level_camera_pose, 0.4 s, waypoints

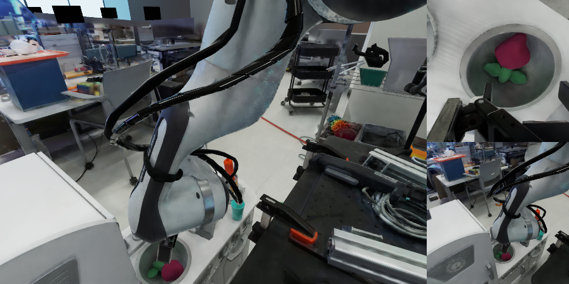R -121 566 368, -20 98 -4, -14 -7 -99, 76. Camera 642, 0 52 86, 100 0 0
R470642342480598496486493401076

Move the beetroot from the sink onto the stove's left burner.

R469667342482598495487492401076
